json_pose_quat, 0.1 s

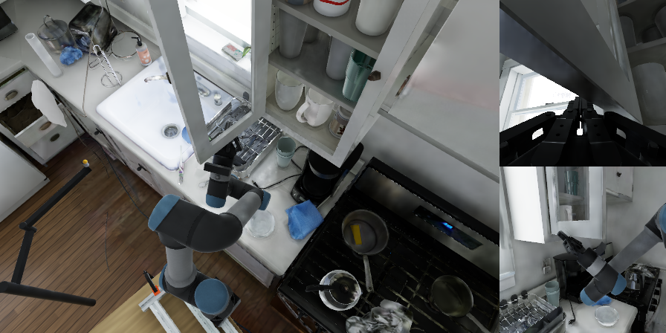R 447 290 515, 68 31 66, 42 -91 0, 1. Camera 3 -178 1457, 35 29 -89, 64 -76 0
{"arm": {"position": [0.447, 0.290, 0.515], "rotation": [0.196, -0.402, -0.086, -0.890], "gripper": 0.001}}

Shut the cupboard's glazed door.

{"arm": {"position": [0.441, 0.267, 0.519], "rotation": [0.176, -0.399, -0.078, -0.897], "gripper": 0.000}}
